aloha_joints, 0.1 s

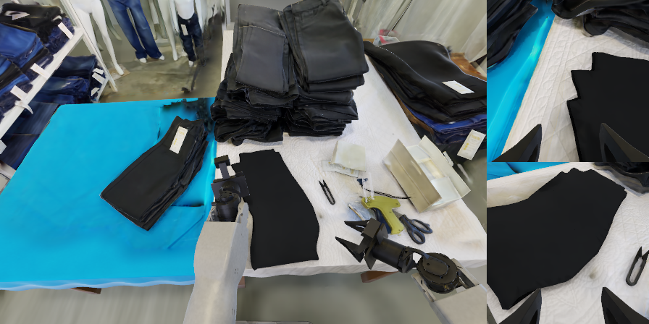R joints 33 -34 -1 120 -5 -12 35, 380 -207 113, 59 64 -49, 78 -61 14, 50. L joints -9 -6 -10 -104 18 40 -27, 567 115 87, 78 5 -62, 19 -97 16, 48. Torso joints -227. Base. Head 0 55. Camera 160 60 775, 57 2 -82, 0 -100 -2
[-0.150, -0.097, -0.178, -1.822, 0.310, 0.696, -0.463, 0.54, 0.584, -0.599, -0.014, 2.088, -0.083, -0.215, 0.607, 0.55, -0.227, 0.000, 0.000, 0.000, 0.000, 0.954]

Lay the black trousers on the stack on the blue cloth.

[-0.104, -0.082, -0.218, -1.781, 0.389, 0.693, -0.509, 0.55, 0.565, -0.659, 0.006, 2.069, -0.070, -0.169, 0.670, 0.56, -0.227, 0.000, 0.000, 0.000, 0.000, 0.955]
